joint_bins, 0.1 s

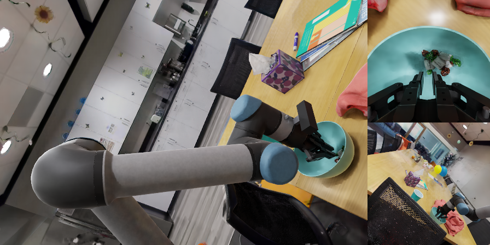R joints -214 -62 124 -152 -90 50, 478 -158 40, 1 0 -100, -99 -11 -1, 15. Camera 74 -546 568, 57 79 -21, 23 -40 -89

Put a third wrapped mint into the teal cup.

128 129 128 126 128 128 46
